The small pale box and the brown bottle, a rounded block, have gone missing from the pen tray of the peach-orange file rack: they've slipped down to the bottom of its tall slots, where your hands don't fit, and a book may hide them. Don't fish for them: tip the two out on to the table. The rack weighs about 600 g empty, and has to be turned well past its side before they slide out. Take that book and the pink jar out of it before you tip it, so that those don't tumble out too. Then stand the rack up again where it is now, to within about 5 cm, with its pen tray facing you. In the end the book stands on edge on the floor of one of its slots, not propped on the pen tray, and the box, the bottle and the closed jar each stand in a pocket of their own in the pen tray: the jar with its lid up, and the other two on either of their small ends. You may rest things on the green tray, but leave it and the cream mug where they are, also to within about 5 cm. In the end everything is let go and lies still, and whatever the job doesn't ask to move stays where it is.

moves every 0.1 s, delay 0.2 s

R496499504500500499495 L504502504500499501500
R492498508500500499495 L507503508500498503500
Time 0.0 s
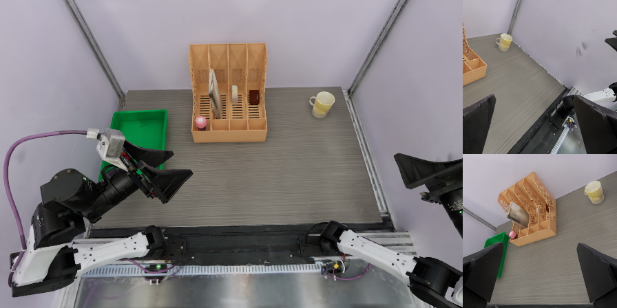C560 R598619320489504599582556507090 L470621318577495563556459428090

R482495518500500498489 L516509519500496506500
R473492527501500497493 L523513529500494509500
R475490525501501497495 L521510524500496507500
R470488530502501496493 L523509524501498507494
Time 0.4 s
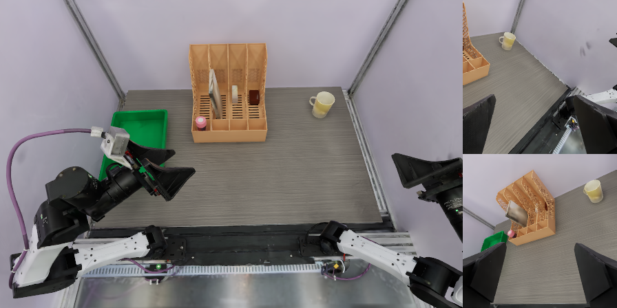C560 R596620322489505599583555507079 L472624322574500568562460432090

R467487533502501496493 L521506525503498506494
R463487537503501496494 L520505531504496506495
R471487530503501497500 L517503525504497504500
R470489531503501497493 L517505527503498505500
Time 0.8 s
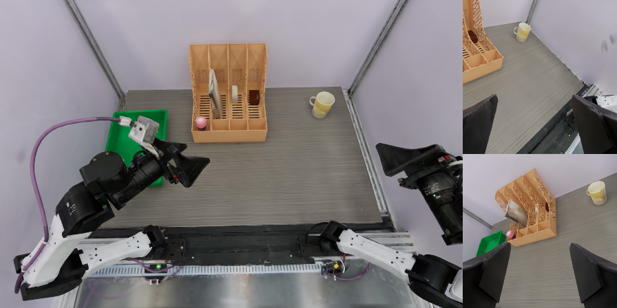C560 R587619329489506599586551506072 L478630331570509571569465437084

R470490531504502497493 L515506529504497505500
R467492534504502497495 L513507535504496505500
R471492530503502497500 L513505528504497504500
R469494531503502497493 L512508530503498505495
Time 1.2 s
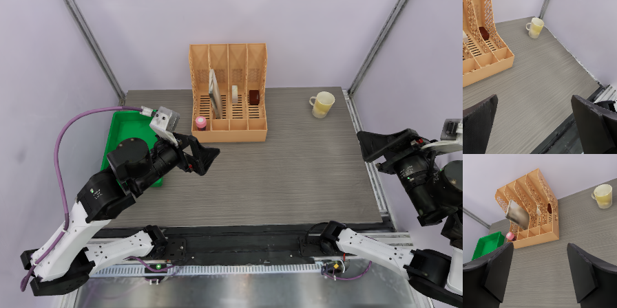C560 R578619337489507599588548507066 L483635340565516574575470441084

R468496531504502497493 L510508531503498505495
R466499533504503496494 L507510536503496505500
R472497528504503497500 L506506529504497504500
R471499528504503497493 L506509529503498504500
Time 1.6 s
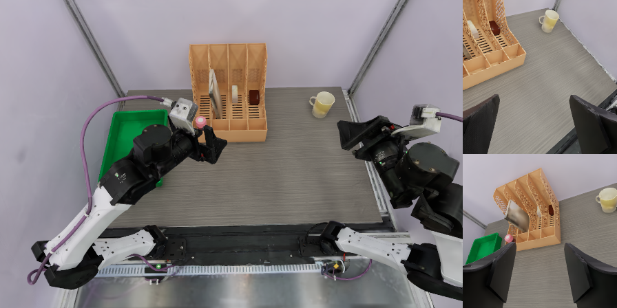C560 R569620346489507599590543507059 L487642351559525577581475446080

R471502528504503497493 L504510531503498504500
R469504530504503497495 L502513537503497505500
R474502525504502498500 L503511530503498504500
R472505525504502498500 L502513529502499504495
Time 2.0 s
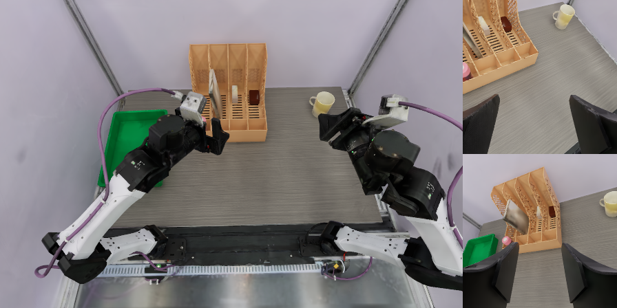C560 R559623353490507599592538506052 L488649361553530579585480451080

R472508524504502498500 L499512530502499503495
R470510525505502497500 L497514535502497504500
R475507521504502498500 L498512530502498503500
R474510521504502498500 L498515528502499504500
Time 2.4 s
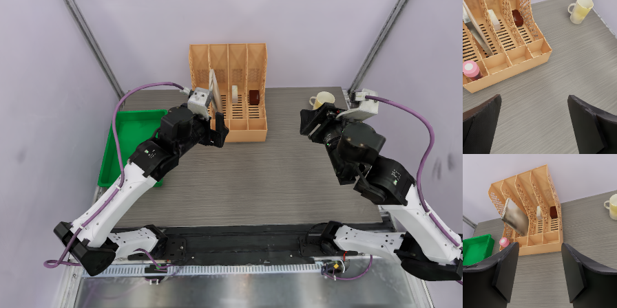C560 R550628361490508599594534506052 L487656370547536580588483455076

R475511520505503498500 L495515529502499504500
R472516522505503497500 L492517534502498504500
R478511518504502498500 L494514529502499503500
R479512517505502498500 L493517527501499503500
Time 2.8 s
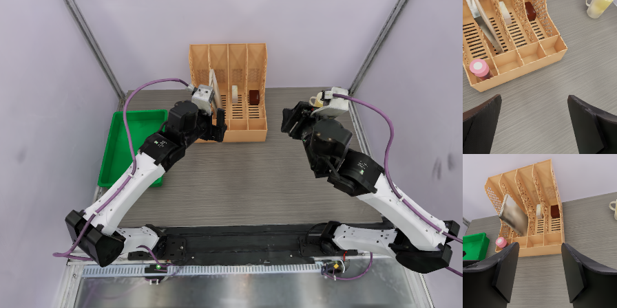C560 R541636367491509599596528506052 L485664378542542581591487459076

R480514516505502499500 L491517527501499503500
R477521517505503498500 L489519531501498503500
R480517514504503498500 L491516527501499503500
R480518515504502498500 L490519525501499503500
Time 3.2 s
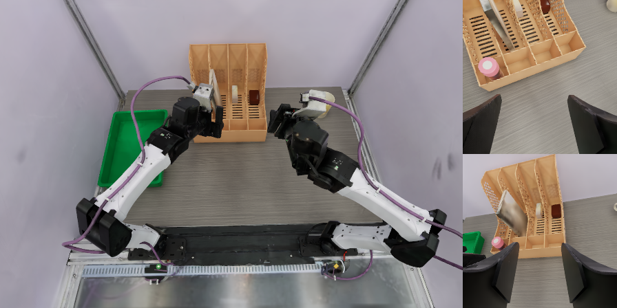C560 R534643372492508599597524506052 L481673386536547580593490464076

R482518515504502498500 L488518525501500503500
R481522517505503498500 L484521528501499503500
R484519515504503498500 L487517525
R486521517504503498500 L487519523500500503500
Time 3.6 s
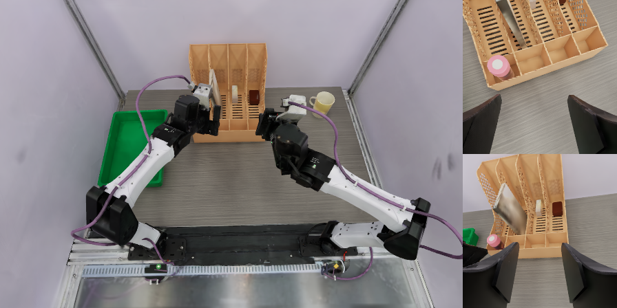C560 R527652377492508599598519506052 L477682393531552579594493467076

R487519519504502499500 L486519522500500503500
R486523523505502498500 L483521525500499503500
R489519519504502498500 L486515521
R492521523504502498500 L488512518502500501500
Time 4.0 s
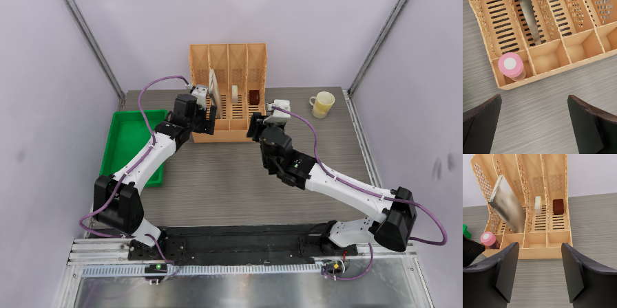C560 R521661382493508599599514506052 L472691399526558577596496471076

R494518525504501499500 L490509516502501501500
R493521530504501499500 L488510517502500501500
R494519524503500499500 L490509515
R494522524503500498500 L492506512
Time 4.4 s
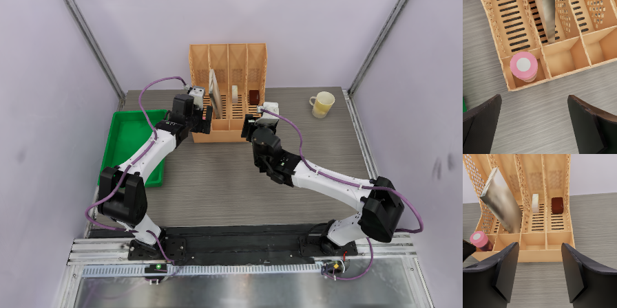C560 R519670389496508600599510503052 L467697403523560576596498473076

R496522524504499499500 L495501509503502500500
R497525529505500499500 L496500509503502500500
R498523524504500498500 L496500509503501500500
R499523522504499498500 L498499507503501500500
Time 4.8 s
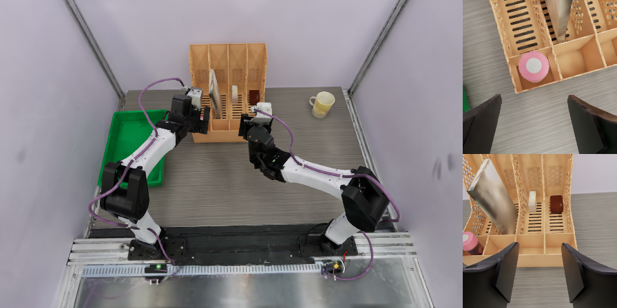C560 R518680396497508600600506503052 L465701405521562576597498474076

R500520521504499499500 L499495506503502499500
R502520523505499499500 L500494505504502499500
R503519520504500499500 L500494505504502499500
R503517516504499499500 L500494505503501499500
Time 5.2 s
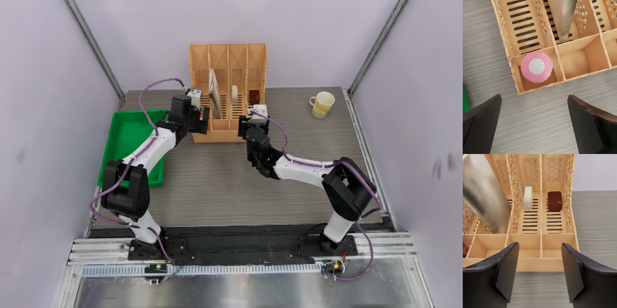C560 R518689403497508600600502503052 L464702406521562575597499474076

R502511513504499500500 L500494504503501499500
R502507512504499500500 L500495503
R503507511504499500500 L500496502
R502506509503499500500 L500497501
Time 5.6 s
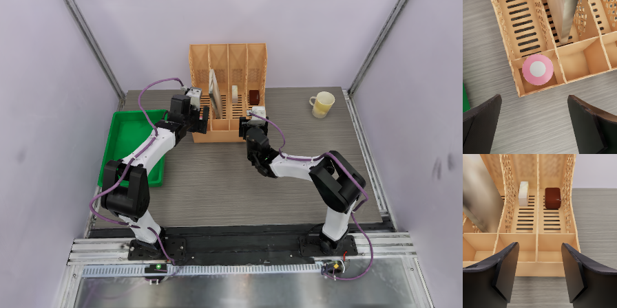C560 R518696407497508600600500503052 L464701407522560577596499473076

R502504507503499500500
R502503506503500500500
R503503506503500500500
R503505506
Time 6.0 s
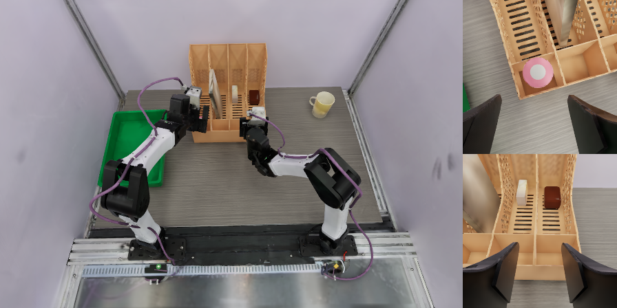C560 R519699409497508600600499503052 L464701407523560577596499473076

R504504506
R503502505
R502499503
R502498502
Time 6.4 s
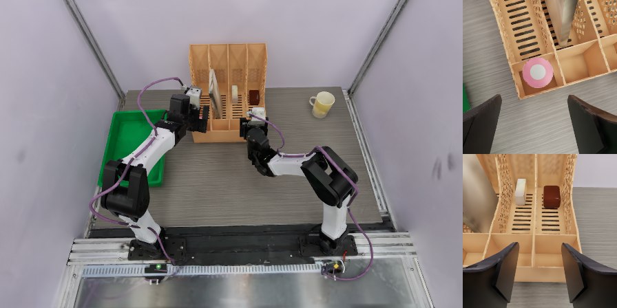C560 R519701410497507600600498503052 L464701407523560577596499473076

R502497501
R502498501
R502498501
R502498501
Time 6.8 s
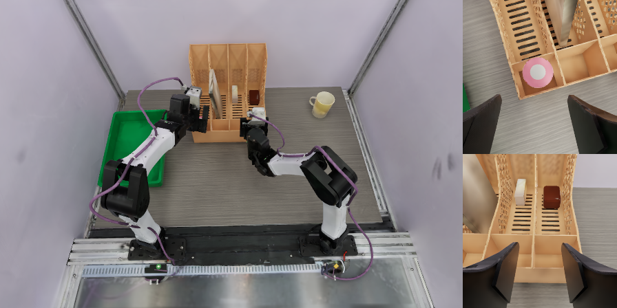C560 R519701411497507600600499503052 L464701407523560577596499473076

R501498501
hold
hold
hold
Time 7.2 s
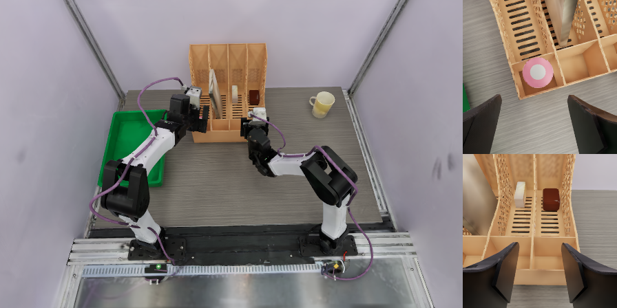C560 R520700411497505600600499503052 L464701407523560577596499473076

hold
hold
L501502502500500500495
L502504504500500500495
L505510511500500500494
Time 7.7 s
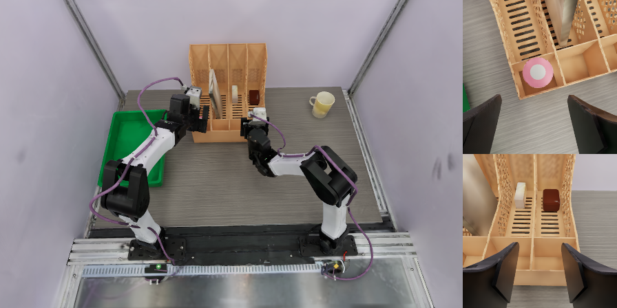C560 R520700411497505600600499503052 L464701407523560577596499473075

L507517517
L510525525
L512529530
L512523530
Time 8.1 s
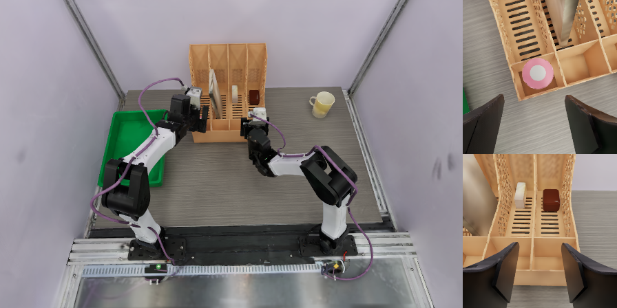C560 R520700411497505600600499503052 L465705409522561576596499473069

L512514528504501499500
L510504523505501499500
L509499519506501498500
L508497515505501499500
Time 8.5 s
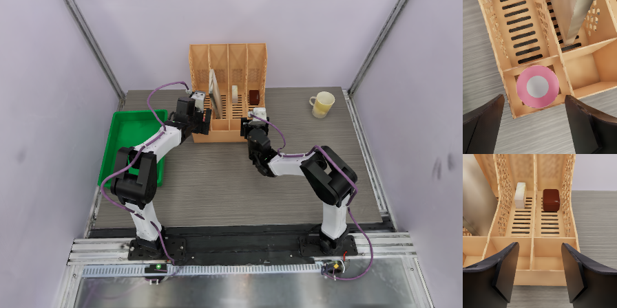C560 R520700411497505600600499503052 L466714413522564574596499473069

L507497513504501499500
L507499511503501499500
L507500510
L506500510
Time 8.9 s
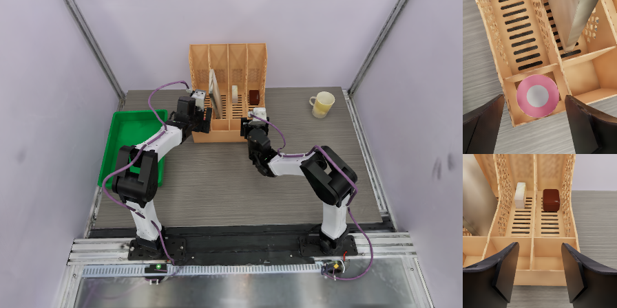C560 R520700411497505600600499503052 L467713414522562576596499473069

L507500510
L506500508502501500460
L505498506502501500460
L503496503501500500460
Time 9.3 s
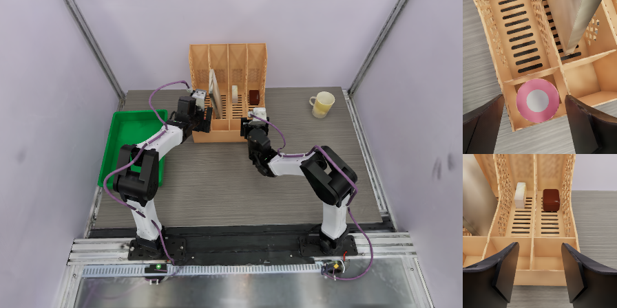C560 R520700411497505600600499503052 L467714416522561576596499473059

L501496502501500500460
L501497501501500500460
L501498500501500500460
L500494499
